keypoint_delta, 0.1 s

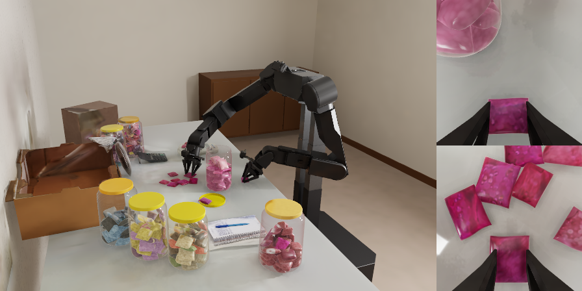R -141 796 1779, -20 88 -42, -89 1 45, 32. L 126 796 1720, -65 76 0, 0 0 100, 40. Camera 809, 0 34 94, 100 0 0

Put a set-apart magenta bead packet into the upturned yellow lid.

R502472502495501505511501497 L503472496505505489505504507
